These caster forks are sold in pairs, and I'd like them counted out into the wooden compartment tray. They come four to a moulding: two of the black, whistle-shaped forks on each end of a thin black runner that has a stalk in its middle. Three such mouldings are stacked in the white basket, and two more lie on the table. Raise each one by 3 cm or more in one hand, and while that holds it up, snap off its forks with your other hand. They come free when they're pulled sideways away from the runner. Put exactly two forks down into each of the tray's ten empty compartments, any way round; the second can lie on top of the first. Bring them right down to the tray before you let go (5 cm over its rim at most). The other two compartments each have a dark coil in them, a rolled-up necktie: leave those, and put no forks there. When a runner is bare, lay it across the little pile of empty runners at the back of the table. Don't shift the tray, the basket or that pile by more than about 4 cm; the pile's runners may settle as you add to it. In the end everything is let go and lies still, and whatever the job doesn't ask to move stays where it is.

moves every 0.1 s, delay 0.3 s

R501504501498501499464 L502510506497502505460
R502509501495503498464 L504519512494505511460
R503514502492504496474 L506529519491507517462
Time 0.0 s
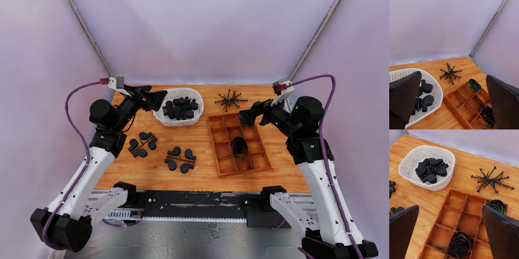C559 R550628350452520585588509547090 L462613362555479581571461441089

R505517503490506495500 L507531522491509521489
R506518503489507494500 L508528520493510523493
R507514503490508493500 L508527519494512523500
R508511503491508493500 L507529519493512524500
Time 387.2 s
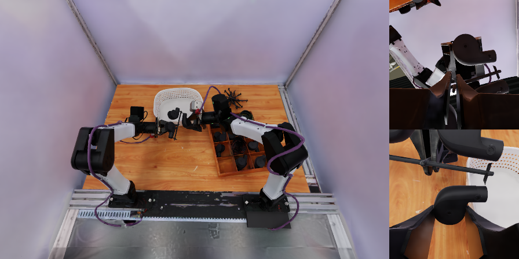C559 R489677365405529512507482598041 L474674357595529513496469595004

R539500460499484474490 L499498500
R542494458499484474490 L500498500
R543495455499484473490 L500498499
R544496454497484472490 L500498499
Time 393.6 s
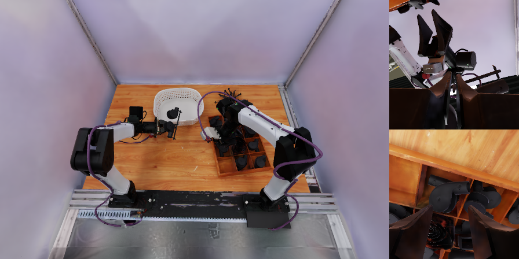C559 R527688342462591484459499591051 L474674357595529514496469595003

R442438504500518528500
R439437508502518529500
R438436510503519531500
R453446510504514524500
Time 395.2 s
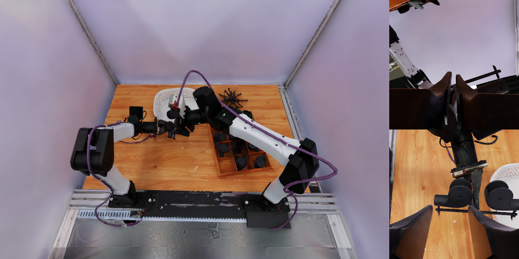C559 R474649344409540513511494599051 L474674357595529514496469595003

R487490513504507506500
R487489514505506506500
R487489513505506506500
R489488512505506506500
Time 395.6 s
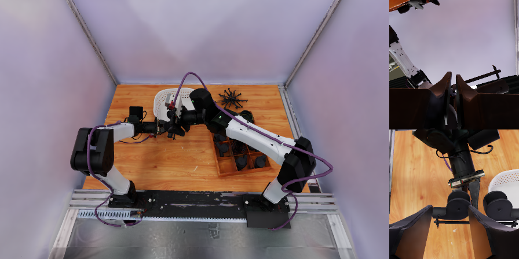C559 R469649345408536516515494599051 L474674357595529514496469595003

R492486511505505506500
R494486511505505506500
R495487510505504505500
R496489510504504504500
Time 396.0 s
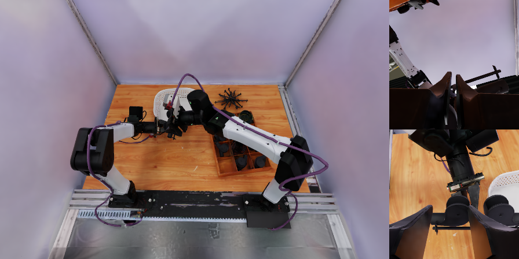C559 R467650345408535518517494598051 L473674357595529514495469595003

R496489509504504504500
R497490508504504503500
R498491506503503503500
R499494503502502502500
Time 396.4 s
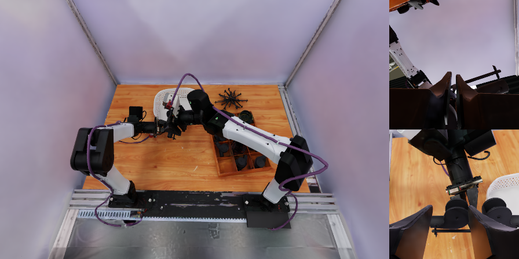C559 R466649346407533519518494598051 L473674357595529514495469595003

R500496502
R500498500
hold
hold
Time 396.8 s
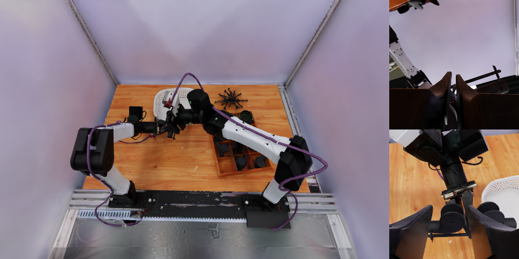C559 R465647348407530522521491597051 L473674357595529514495469595003

hold
R502507500500498500500
R502514502
R503518503500497500500
R503517503501496500500
R501513503501495501500
R502512505502496501500
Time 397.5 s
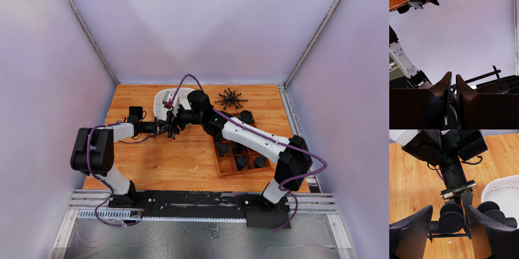C559 R465649348407530523521491597051 L473674357595529514495469595003

R503512506502496501500
R503511506502497501500
R502509503502497500500
R502509501502497500500
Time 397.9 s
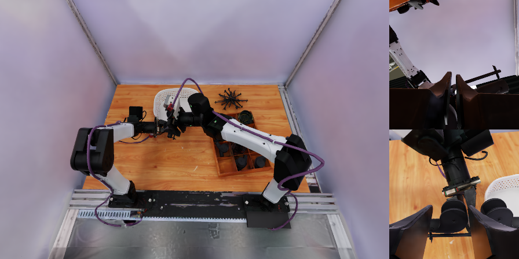C559 R465653348407530520519492598051 L473674357595529514495469595003

R502507500502497500500
R502506500502497500500
R502503501
R501501502
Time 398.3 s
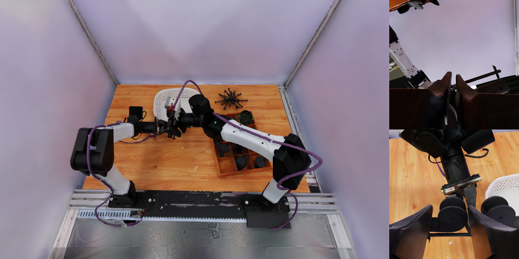C559 R466655348406529519518492598051 L473674357595529514495469595003

R502502502
R502502502
R502503502
R502503502
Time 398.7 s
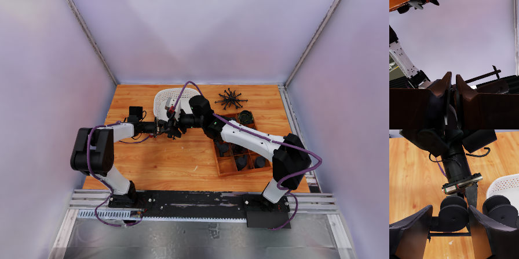C559 R466655347406529519517492598051 L473674357595529514495469595003

R501503501
R500503501
hold
hold
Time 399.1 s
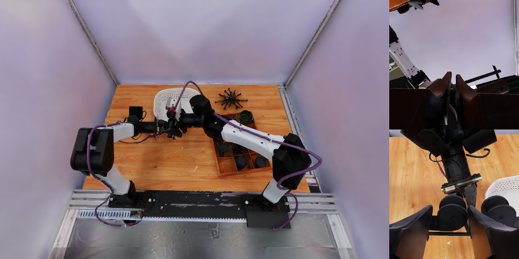C559 R466655348406528518516490598051 L473674357595529514495469595003

hold
hold
hold
R500499500500501500460
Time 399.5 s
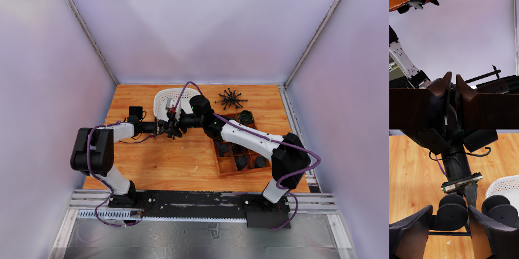C559 R466656348406529517515490598051 L473674357595529514495469595003

R500499500500501500460
R500499500499501500460
R500499499499501500460
R500500499499501500460
hold
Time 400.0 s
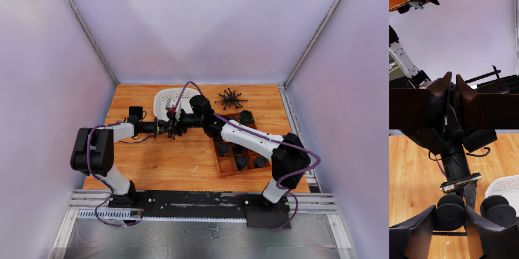C559 R466656348406529518515490598041 L473674357595529514496468595003

hold
R492490495
R484480490
R474466485
R465452480
R468455481501498503490 L500502502
